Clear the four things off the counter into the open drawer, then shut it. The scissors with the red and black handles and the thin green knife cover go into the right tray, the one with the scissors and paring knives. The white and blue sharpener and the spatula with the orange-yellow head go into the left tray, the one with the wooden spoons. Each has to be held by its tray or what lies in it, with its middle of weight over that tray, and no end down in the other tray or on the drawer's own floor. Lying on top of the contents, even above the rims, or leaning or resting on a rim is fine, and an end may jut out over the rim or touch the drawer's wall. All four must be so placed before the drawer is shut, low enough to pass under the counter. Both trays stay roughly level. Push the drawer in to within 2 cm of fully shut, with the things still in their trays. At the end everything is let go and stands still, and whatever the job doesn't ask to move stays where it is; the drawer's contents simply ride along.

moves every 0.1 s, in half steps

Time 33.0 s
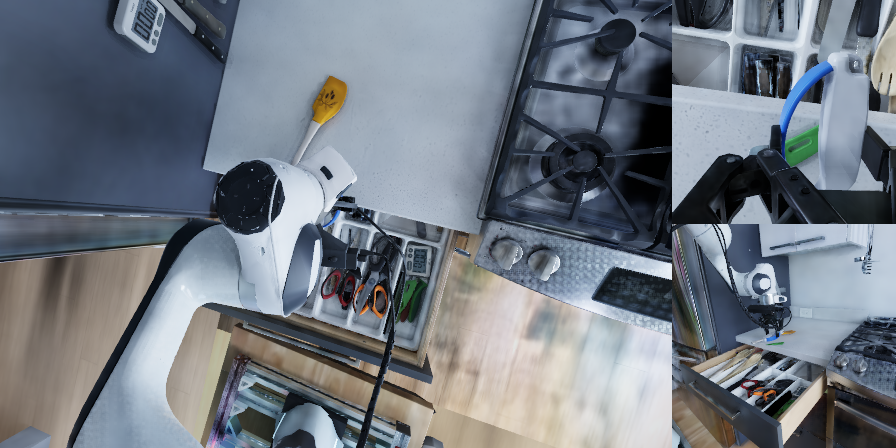C601 R465651260500600505401500512059e452528153

R439492416503508498490
R438494414503508498490
R431496409503508498490
R444496422503508498490
R441496419503508498490
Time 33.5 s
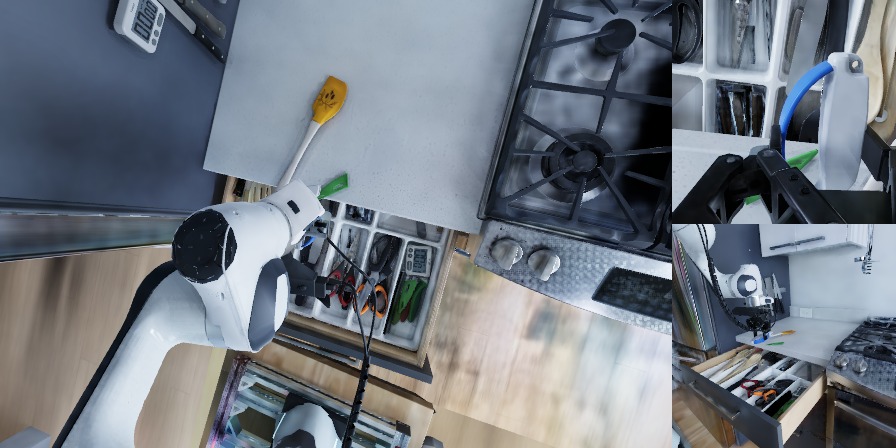C601 R454651250501600507401500513059e448524144

R442498416503510498490
R435502411503510498490
R447502422503508498490
R445504421506508498490
R444508419506510498490
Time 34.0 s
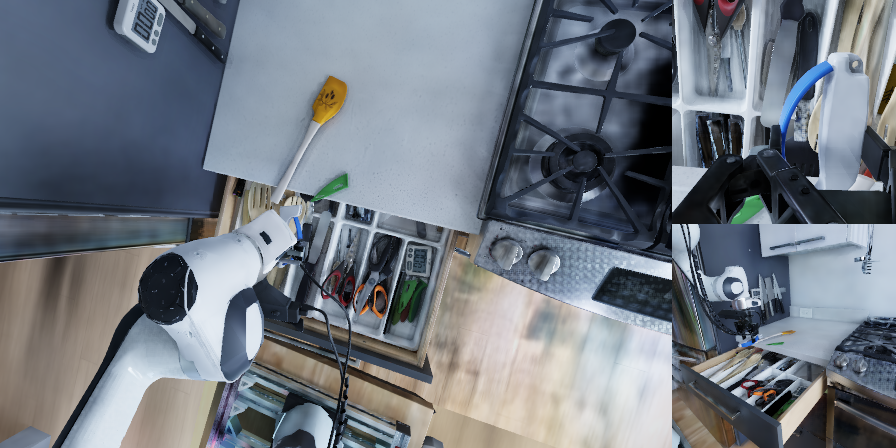C601 R443652240501600508401500515059e444522136

R438512414506510498490
R449510426504508499490
R449516426506508498490
R449522426506510498490
R444530419506510498490
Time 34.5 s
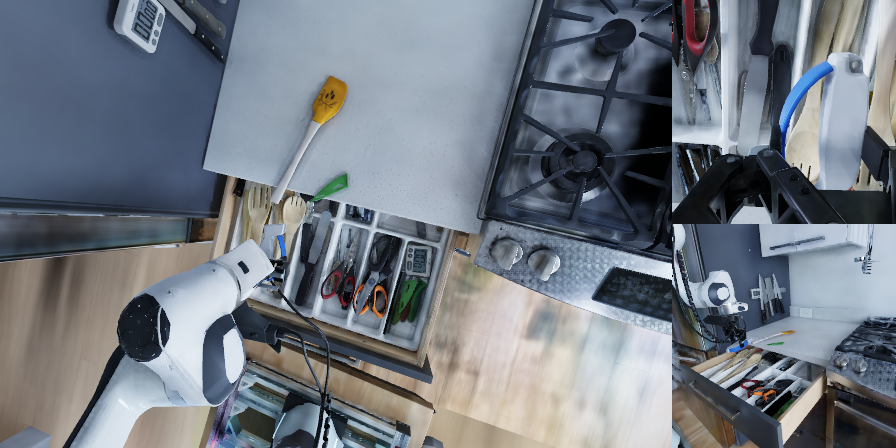C601 R432656230501599511401500517059e442520131

R456526431505510496490
R461536434505510496490
R467548439508510497490
R467560439509510495490
R475554449506508495490
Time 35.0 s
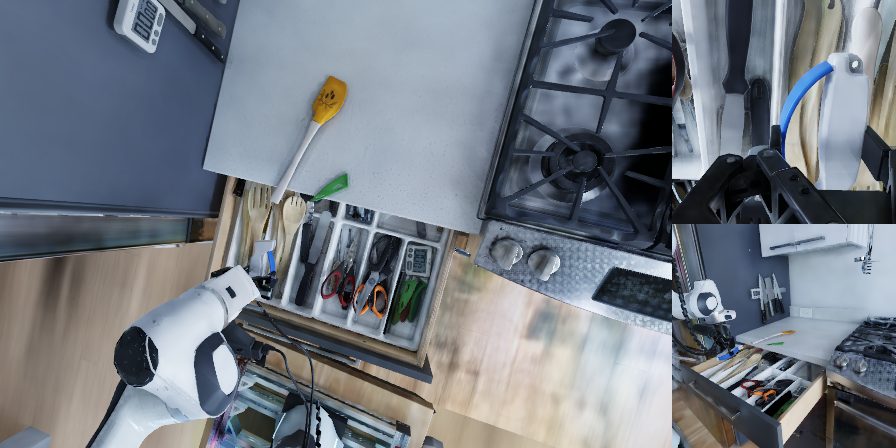C601 R423664221502599514402499521059e440521131

R485568461505506496490
R495580474503506498490
R500592480504508499490
R498586481501508502490
R494580487498508504490
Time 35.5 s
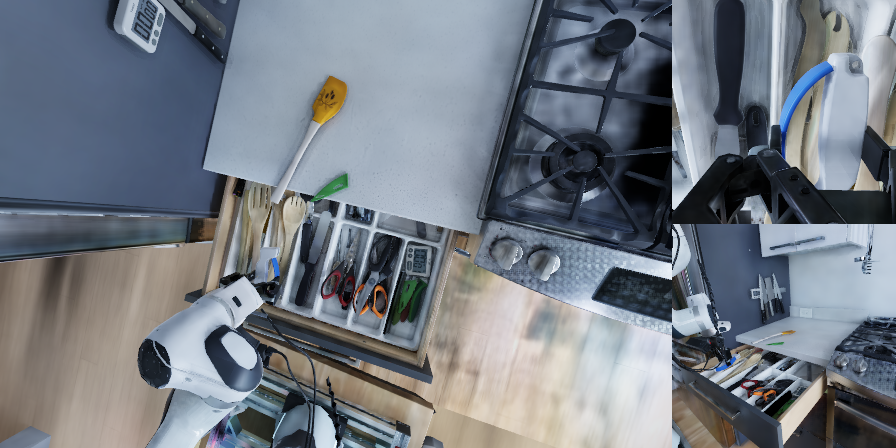C601 R421676216505598517403501522059e443523142

R496568495498506504490
R497558500
R496550498
R495540497
R493532495
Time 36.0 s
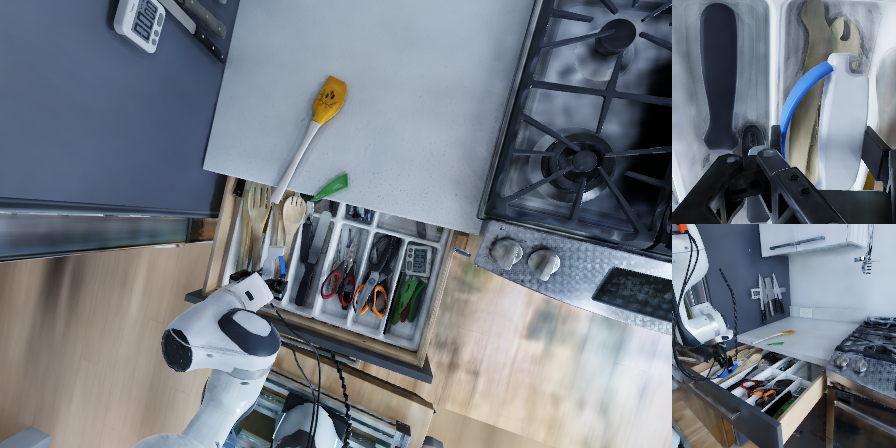C601 R421685217504599517403500524059e446528153

R495528494
R497526492
R497526492
R498526491
R498522491
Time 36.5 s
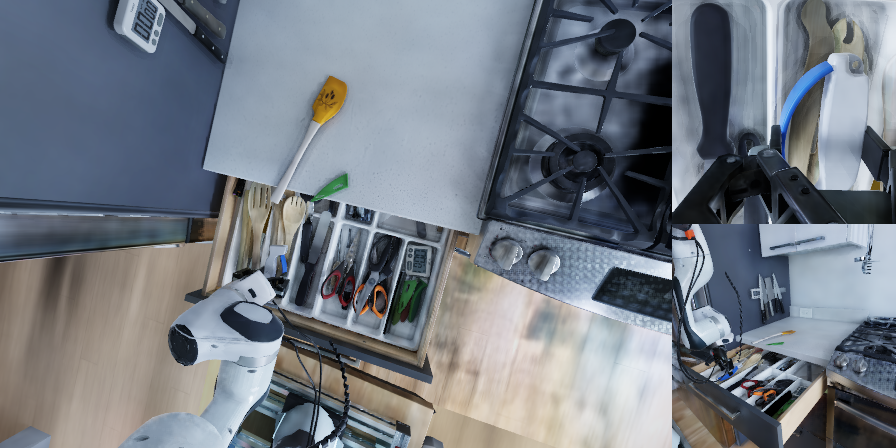C601 R421689217505598517403500524059e446531158

R498516491500502500514
R498510491500502500510
R498506491500502500510
R499504488
R499504488
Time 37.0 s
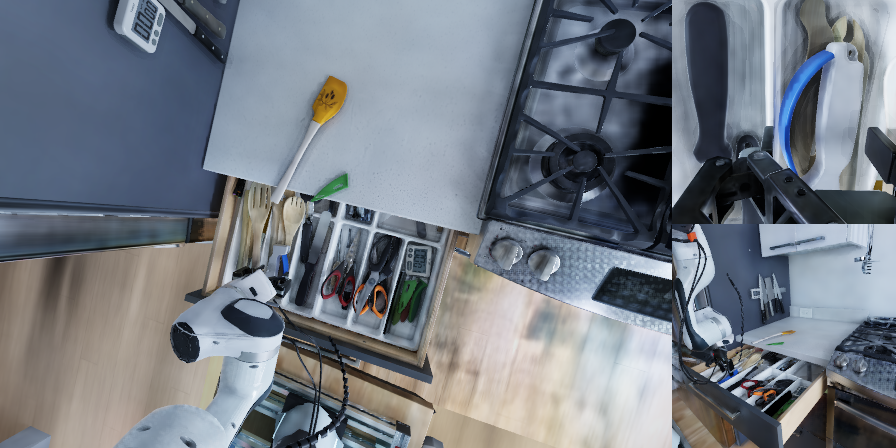C601 R421690217505598517403500525069e446531159

R499504488
R500504490
R501502492
R502500493
R501500494
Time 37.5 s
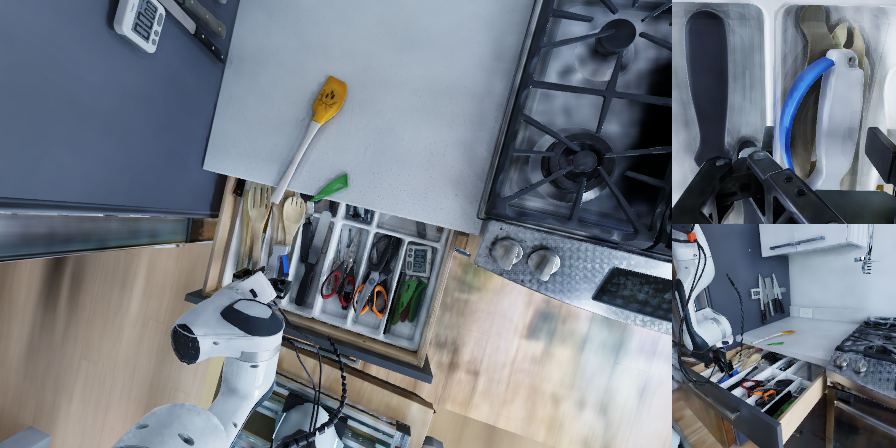C601 R421691216505599517403500525069e445532160

R500498497
R500498497
hold
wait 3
R501456502500500500482
R501414502500500500482
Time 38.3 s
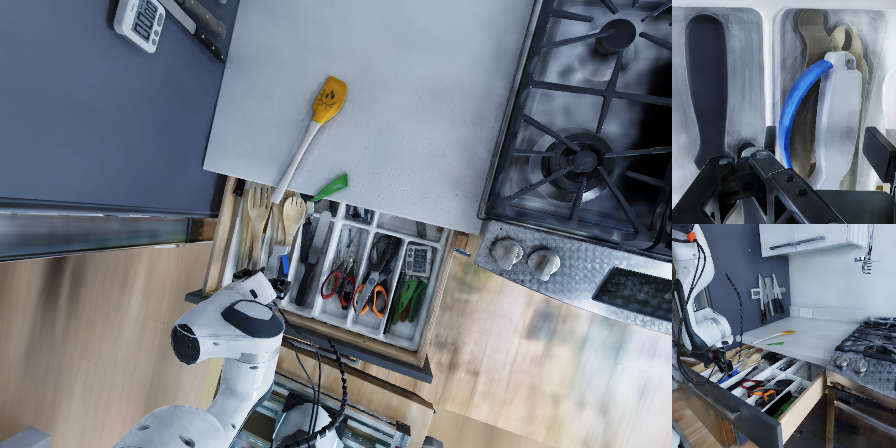C601 R420690216504599516404499526061e445531158

R510374515498504501484
R524348524496508498494e460428323
R548346541492512496500e458442340
R556348558488514497500e466458369
R553370570487512500500e482474415
